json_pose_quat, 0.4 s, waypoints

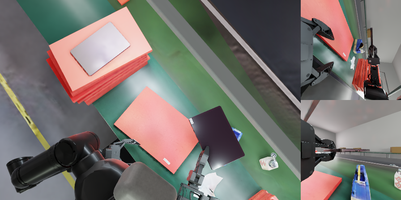R 394 -71 216, 88 47 -4, -4 -1 -100, 10. L 139 93 58, 72 -61 -32, -65 -76 -2, 89. Camera 180 71 1395, 12 16 -98, 79 -61 0
{"right": {"position": [0.394, -0.071, 0.216], "rotation": [0.596, -0.618, 0.373, -0.353], "gripper": 0.010}, "left": {"position": [0.139, 0.093, 0.058], "rotation": [0.194, 0.760, -0.291, 0.548], "gripper": 0.089}}

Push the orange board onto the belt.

{"right": {"position": [0.422, -0.083, 0.235], "rotation": [0.583, -0.601, 0.394, -0.379], "gripper": 0.000}, "left": {"position": [0.132, 0.059, 0.043], "rotation": [0.170, 0.773, -0.253, 0.557]}}
